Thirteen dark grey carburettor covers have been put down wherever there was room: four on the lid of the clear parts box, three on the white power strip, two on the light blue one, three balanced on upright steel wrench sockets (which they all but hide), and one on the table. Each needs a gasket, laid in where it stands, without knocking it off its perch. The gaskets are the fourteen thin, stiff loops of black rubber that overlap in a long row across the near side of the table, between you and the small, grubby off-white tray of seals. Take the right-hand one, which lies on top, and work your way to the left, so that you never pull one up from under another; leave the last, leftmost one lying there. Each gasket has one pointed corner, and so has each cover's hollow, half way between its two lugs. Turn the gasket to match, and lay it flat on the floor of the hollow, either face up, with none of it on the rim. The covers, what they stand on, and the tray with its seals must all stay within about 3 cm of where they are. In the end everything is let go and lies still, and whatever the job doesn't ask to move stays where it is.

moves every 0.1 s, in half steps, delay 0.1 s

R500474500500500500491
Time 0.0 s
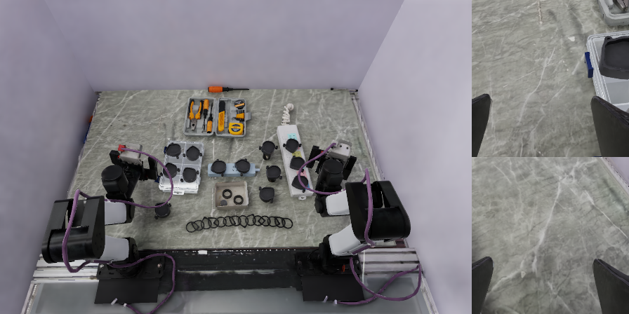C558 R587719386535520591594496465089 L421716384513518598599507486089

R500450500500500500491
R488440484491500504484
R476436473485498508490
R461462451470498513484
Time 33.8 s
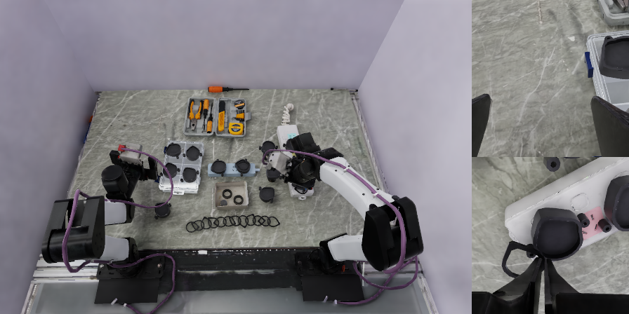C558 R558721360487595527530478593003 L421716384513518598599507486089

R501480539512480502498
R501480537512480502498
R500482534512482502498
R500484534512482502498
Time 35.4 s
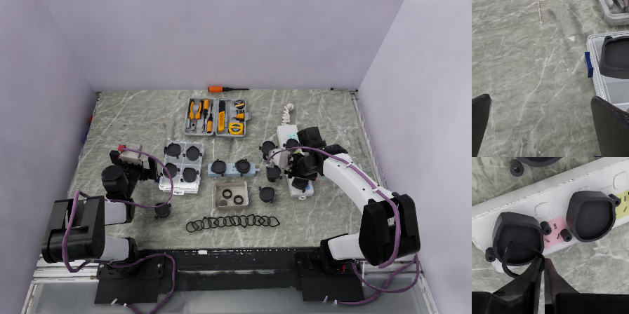C558 R559719368482593532517470594003 L421716384513518598599507486089

R502502496
hold
hold
hold
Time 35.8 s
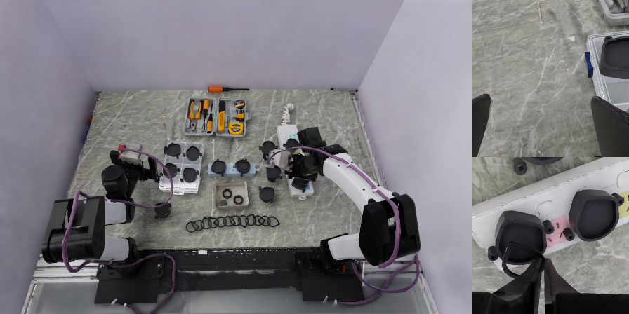C558 R559719367483593532517471594003 L421716384513518598599507486089

hold
R496506503504502500498
R493510505507504499498
R492512507507506499498
R494514503505506498498
R496518498504504497498
R498522495
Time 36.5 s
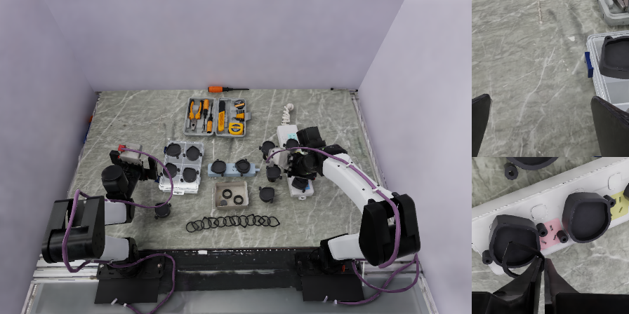C558 R558719369482592535518468593003 L421716384513518598599507486089

R501526494
R501528494
R498530495
R498528495
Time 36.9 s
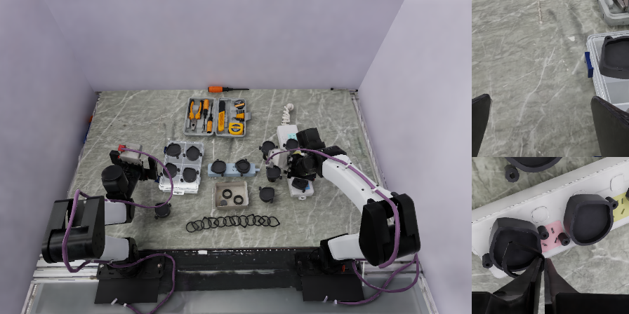C558 R559721369482592535518468593003 L421716384513518598599507486089

R498524495
R500518496
R500516496
R501516494
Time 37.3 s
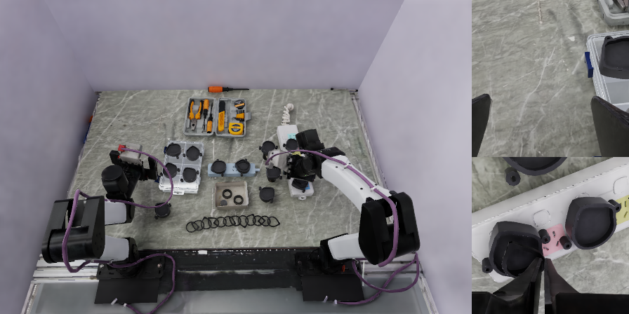C558 R558722369482592535518468593003 L421716384513518598599507486089

R499516493
R499514493
R497508496
hold
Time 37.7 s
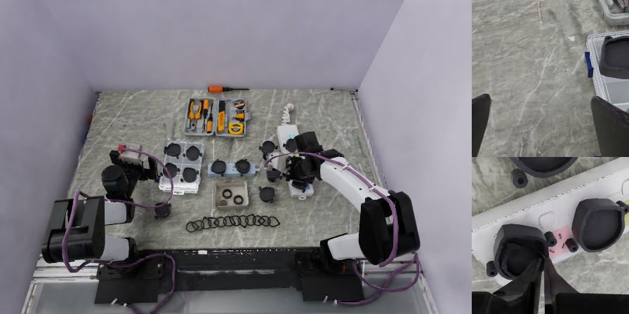C558 R558724368484592535518468593003 L421716384513518598599507486089

hold
hold
hold
hold
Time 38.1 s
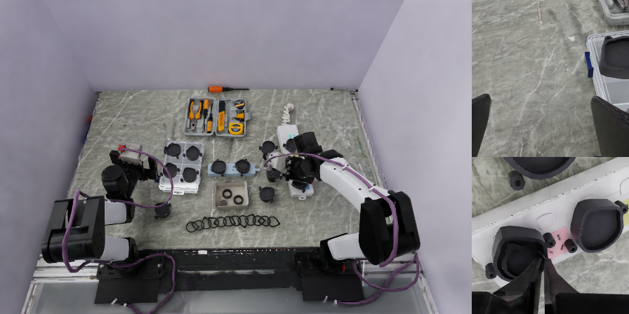C558 R558724368484592536519467593003 L421716384513518598599507486089

hold
hold
R499502497498500499514
R499502497498500499510
R501502498498500499508
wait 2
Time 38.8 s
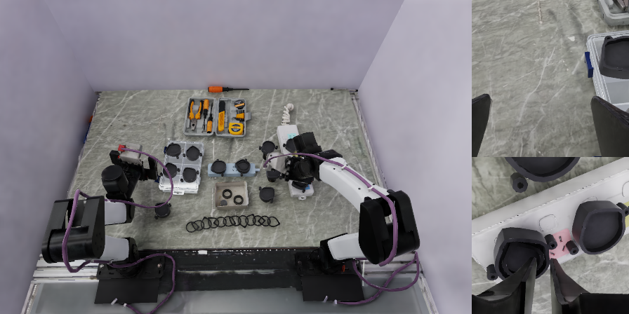C558 R558724368484592535518468593013 L421716384513518598599507486089

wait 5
R501476498
R501454498
R484452475496494503500
R464452458494488506500
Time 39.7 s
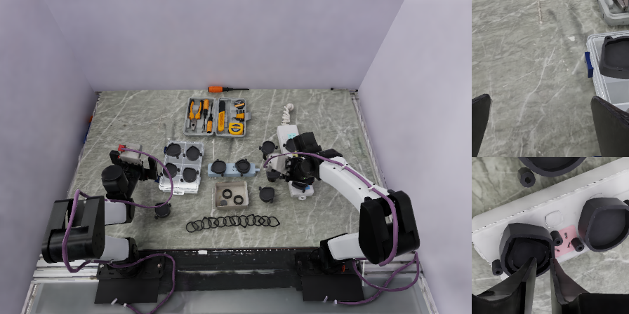C558 R558722367485594532518471594013 L421716384513518598599507486089

R464464453494488506500
R456476439490486506500
R454486434486486508500
R445492425486484508500
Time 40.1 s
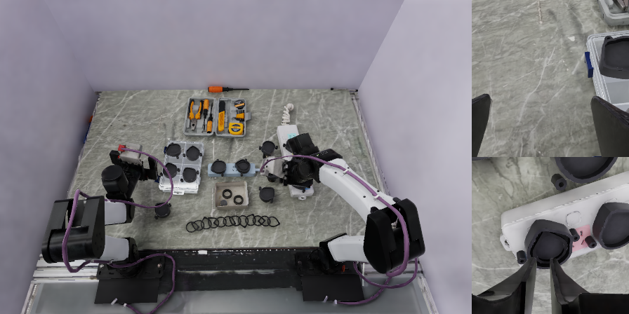C558 R553720359483595527511475596013 L421716384513518598599507486089

R443498417484482509504
R446508411482482508500
R450516407477484508500
R452522408477484505500
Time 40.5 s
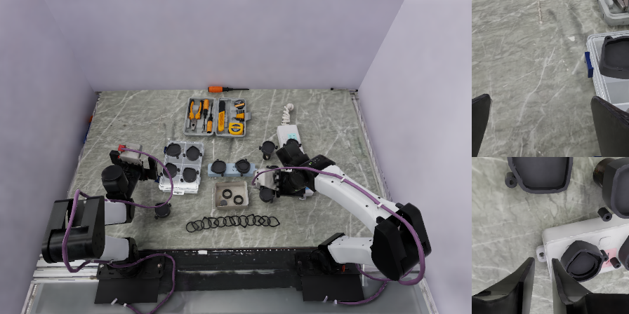C558 R545720348479596518501482598016 L421716384513518598599507486089

R451524410478486506500
R455522416478486506500
R466516436483492507500
R472516451485494506500
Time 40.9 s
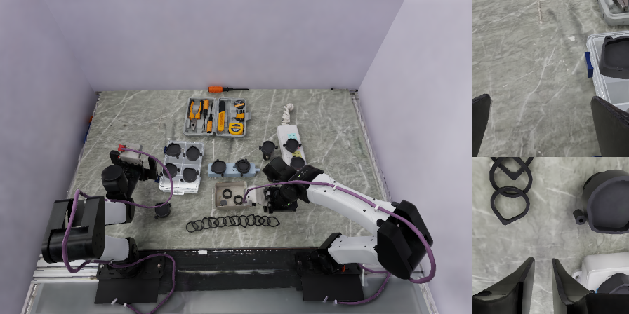C558 R538724336477597507492491599016 L421716384513518598599507486089

R476520457488494505500
R476524457486492504500
R476524464488494505500
R476518473490496506500
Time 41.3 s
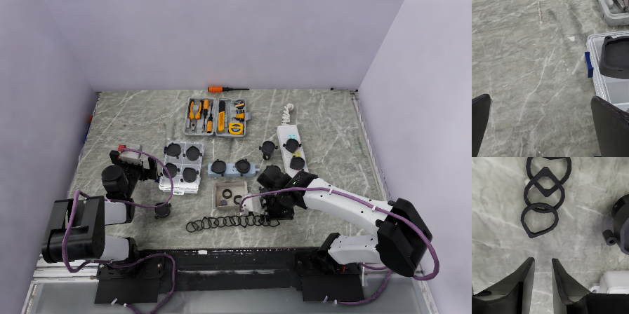C558 R536727331478598502489496599016 L421716384513518598599507486089

R477516479492496507500
R477512479493494508500
R479514480493494508500
R480514478493494505500
